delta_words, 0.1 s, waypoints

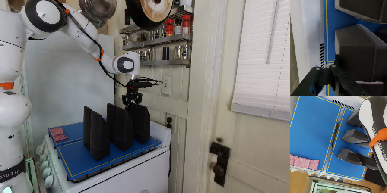R -74 242 912, 0 100 0, -77 0 -64, 59. Camera 444, 0 17 99, 100 -3 0

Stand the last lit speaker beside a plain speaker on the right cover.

R up 1 away 2 tipaway 0 close 40
